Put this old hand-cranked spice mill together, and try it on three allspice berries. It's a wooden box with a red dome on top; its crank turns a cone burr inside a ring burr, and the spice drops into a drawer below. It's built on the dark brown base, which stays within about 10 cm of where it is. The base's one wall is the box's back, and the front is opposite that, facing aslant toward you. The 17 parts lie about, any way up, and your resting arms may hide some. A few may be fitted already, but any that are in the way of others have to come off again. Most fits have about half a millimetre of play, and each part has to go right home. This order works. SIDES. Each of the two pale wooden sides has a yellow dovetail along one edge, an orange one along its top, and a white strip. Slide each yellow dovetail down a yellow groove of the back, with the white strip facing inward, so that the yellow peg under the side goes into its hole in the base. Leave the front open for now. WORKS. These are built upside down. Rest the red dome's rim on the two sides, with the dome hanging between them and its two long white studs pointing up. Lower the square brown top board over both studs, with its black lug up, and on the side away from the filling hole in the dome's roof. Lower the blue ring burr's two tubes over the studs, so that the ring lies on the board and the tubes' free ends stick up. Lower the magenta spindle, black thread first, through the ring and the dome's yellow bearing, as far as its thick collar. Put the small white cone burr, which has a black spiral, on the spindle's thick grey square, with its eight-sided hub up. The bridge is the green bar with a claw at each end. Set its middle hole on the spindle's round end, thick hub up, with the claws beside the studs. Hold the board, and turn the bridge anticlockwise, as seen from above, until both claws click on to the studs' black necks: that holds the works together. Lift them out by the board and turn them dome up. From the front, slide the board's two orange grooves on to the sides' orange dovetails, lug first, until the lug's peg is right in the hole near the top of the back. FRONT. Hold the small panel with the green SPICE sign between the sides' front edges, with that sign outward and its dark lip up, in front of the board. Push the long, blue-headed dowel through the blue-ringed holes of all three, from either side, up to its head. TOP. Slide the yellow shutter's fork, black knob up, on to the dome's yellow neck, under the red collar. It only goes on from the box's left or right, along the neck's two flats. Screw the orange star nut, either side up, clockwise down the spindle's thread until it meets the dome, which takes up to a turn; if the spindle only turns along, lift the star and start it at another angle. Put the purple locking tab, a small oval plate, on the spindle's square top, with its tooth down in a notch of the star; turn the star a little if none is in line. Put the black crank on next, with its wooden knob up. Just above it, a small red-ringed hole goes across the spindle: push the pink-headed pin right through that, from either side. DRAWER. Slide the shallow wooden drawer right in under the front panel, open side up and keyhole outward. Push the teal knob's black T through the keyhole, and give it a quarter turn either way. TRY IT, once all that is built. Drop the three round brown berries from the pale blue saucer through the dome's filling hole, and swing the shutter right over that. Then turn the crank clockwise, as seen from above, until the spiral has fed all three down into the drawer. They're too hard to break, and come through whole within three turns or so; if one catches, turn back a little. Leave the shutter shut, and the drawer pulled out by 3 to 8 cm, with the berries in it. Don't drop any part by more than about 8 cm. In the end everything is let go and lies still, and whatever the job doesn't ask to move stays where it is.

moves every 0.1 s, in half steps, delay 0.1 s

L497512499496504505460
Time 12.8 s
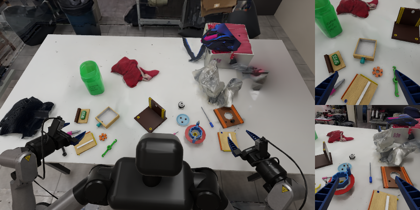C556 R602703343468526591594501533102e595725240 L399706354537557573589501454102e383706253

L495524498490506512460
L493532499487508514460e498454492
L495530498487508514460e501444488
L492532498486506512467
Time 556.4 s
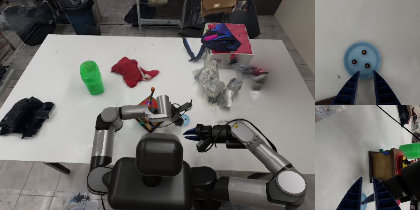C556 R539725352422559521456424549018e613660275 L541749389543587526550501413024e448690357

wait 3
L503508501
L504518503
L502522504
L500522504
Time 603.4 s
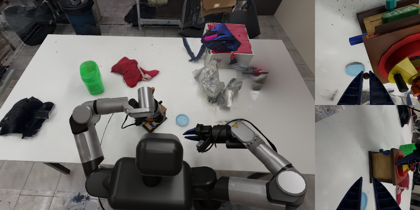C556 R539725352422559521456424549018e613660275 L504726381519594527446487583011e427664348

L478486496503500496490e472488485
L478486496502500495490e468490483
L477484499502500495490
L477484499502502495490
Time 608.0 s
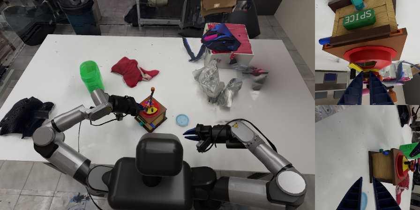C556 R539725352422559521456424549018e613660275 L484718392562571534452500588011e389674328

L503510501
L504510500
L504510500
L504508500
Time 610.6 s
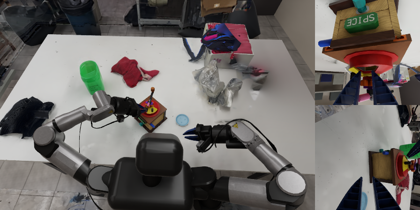C556 R539725352422559521456424549018e613660275 L484719392559572537446501584019e390673328

L518490486497474506500
L519492490498478505500
L515494490500482504500
L513494491499482503500
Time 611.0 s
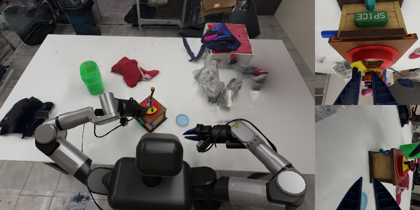C556 R539725352422559521456424549018e613660275 L487717390548575545431501572019e393669330

L513496491499484503500
L512496493499486503500
L511496494499486503500e519498519
L509496495501486502500e519500519
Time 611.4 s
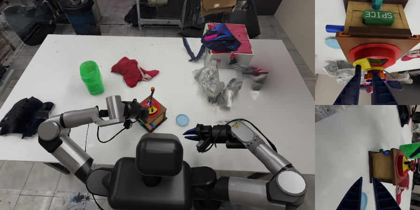C556 R539725352422559521456424549018e613660275 L489716388541576550422501563019e397667333

L512496493501490502500
L510498493501490502500
L509496495500490500500
L509496495501490502500
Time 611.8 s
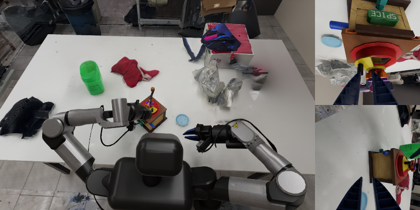C556 R539725352422559521456424549018e613660275 L491716387536577553417501555019e401666336

L507496496501490502500
L507496496501490502500
L505498497500490500500
L509498495500490500500
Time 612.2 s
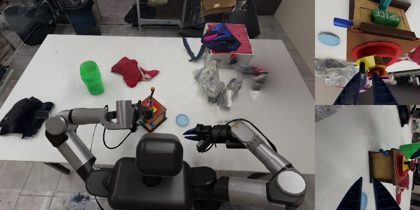C556 R539725352422559521456424549018e613660275 L492715387531577556412501548019e405664338

L507498496501488502500
L509496495501490502500
L507496496501490502500
L504498498501494502500
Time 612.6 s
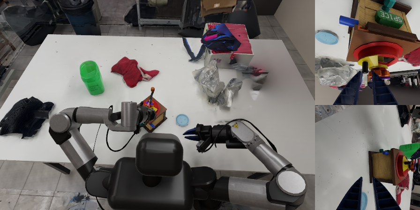C556 R539725352422559521456424549018e613660275 L493715386527577558409500542019e409662340

hold
hold
hold
L503502505
L504506507502498499500
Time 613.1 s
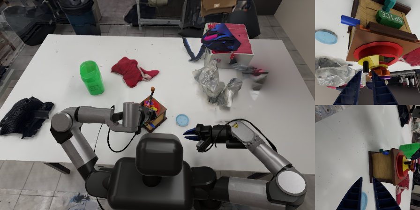C556 R539725352422559521456424549018e613660275 L494715386525577559408500540019e411662341

L504508507
L505510504500498500500
L505510504
L503508505500496500500
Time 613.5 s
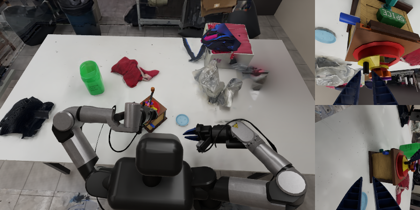C556 R539725352422559521456424549018e613660275 L495716387524576560408499538019e412662341

L503508505
L501506502
L502504504
L503506505
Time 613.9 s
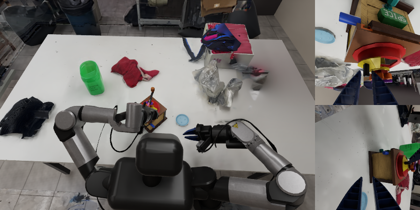C556 R539725352422559521456424549018e613660275 L495717388523576560407499537019e413662342

L503508505
L503508505
L503508505500498500500
L503508505
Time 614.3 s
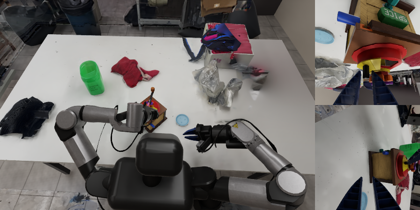C556 R539725352422559521456424549018e613660275 L495718389523576561407499536019e414663343

L502506504
hold
hold
L500502500500500500481
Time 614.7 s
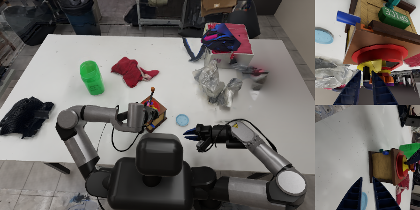C556 R539725352422559521456424549018e613660275 L496719389523576561407499536019e414663343

L500502500500500500481
L500502500500500500489
L500500500500500500489
L500500500500500500489
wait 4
L495500498498514501490
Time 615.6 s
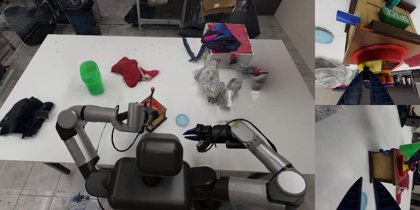C556 R539725352422559521456424549018e613660275 L496719390523576561407499536011e413663343

L490498498497528499490
L486498499498534496490
L485500497499534498490
L487500498499526498490
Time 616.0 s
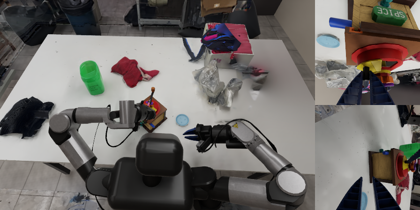C556 R539725352422559521456424549018e613660275 L494719389535576555416499555011e406666340

L490500498499518498490
L491500500499518498490
L491498500499518498490
L491498500499516498490
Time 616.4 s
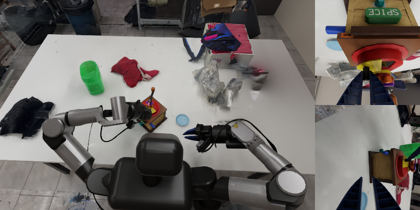C556 R539725352422559521456424549018e613660275 L492719389543576548427499568011e399669336

L492500502500516500490e484518495
L492500502498516501490e486520496
L491500500497516499490
L491500500499516498490
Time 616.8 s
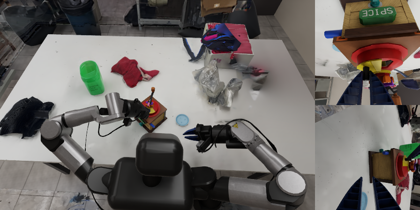C556 R539725352422559521456424549018e613660275 L491719389549576542436499577011e396672335

L492500502499518498490
L492500502500518500490
L492500502497516499490
L492500502497516499490
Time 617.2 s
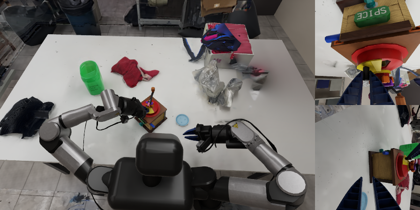C556 R539725352422559521456424549018e613660275 L490719389554576535447499585011e394674334

L491498505500516500490
L493500504500518500490
L492500502498518501490
L492500502497516499490
